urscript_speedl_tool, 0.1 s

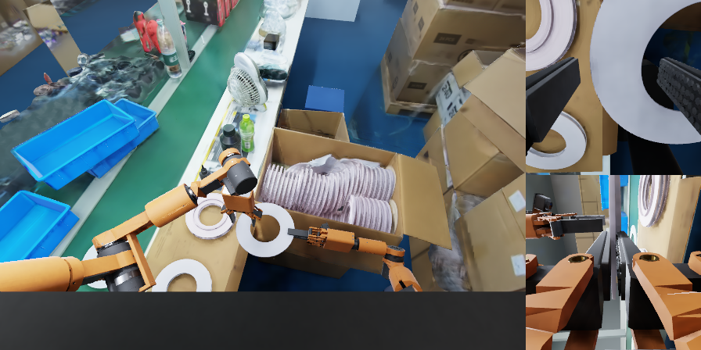R 100 785 334, -98 4 20, 4 100 -2, 4. L -62 767 367, 4 100 -1, 98 -4 -20, 62. Base. Camera 924, 0 81 59, 100 0 0

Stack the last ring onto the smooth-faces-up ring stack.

speedl(in_tool([0.000, 0.000, 0.000, 0.00, 0.00, 0.00]), a=5) # right
rq_move(255) # right
speedl(in_tool([0.016, -0.001, 0.070, -0.02, 0.03, -0.01]), a=5) # left
rq_move(40) # left
set_base([0.000, 0.000, 0.00])
